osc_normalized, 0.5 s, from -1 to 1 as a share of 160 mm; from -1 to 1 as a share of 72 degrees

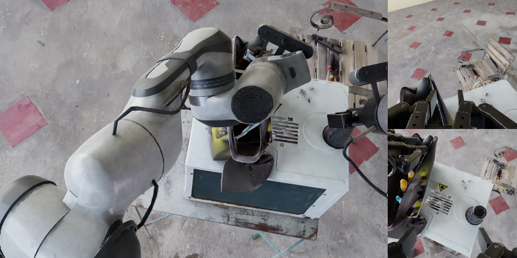R 403 -278 615, 44 12 -89, 23 -97 -2, 88. L 583 -146 561, 70 -31 -64, -48 -87 -10, 34. Camera 4 59 1438, 41 0 -91, -1 -100 0

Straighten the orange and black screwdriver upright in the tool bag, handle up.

[0.000, 0.000, 0.000, 0.000, 0.000, 0.000, -1.00, 0.244, -0.018, -0.077, 0.076, 0.100, -0.185, 0.10]
